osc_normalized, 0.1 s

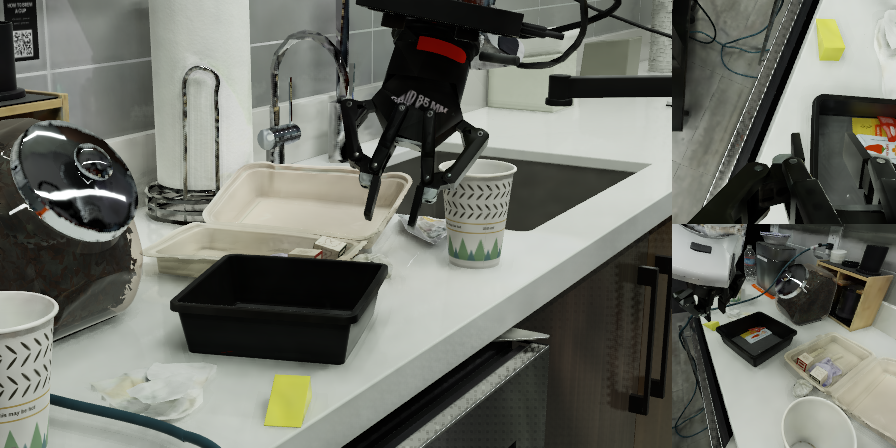R 361 370 132, -46 16 -87, -1 98 19, 35. Camera -592 232 366, 95 19 -25, 19 -98 0

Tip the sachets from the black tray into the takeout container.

[0.047, 0.010, -0.022, -0.003, 0.002, 0.003, 0.20]
